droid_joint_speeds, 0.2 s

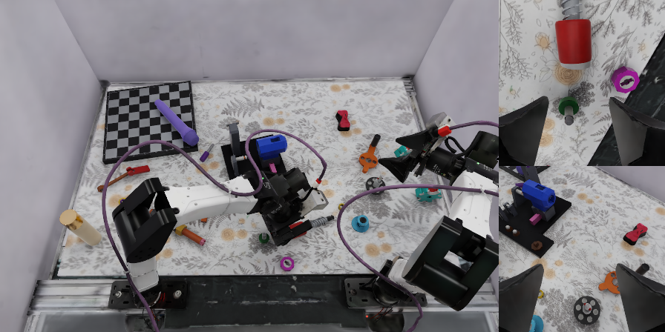R joints -36 73 51 -30 -79 -50, 304 -323 226, 66 73 -16, 74 -67 -1, 79. L joints -63 104 74 -40 8 4, 153 -43 75, 4 -38 -92, -93 -34 10, 70. Camera -181 24 963, 51 2 -86, 0 -100 -2

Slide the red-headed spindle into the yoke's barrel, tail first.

[0.01, -0.01, 0.00, 0.01, 0.04, 0.04, 0.13, -0.16, 0.17, 0.13, 0.01, -0.16, -0.06, 0.26]
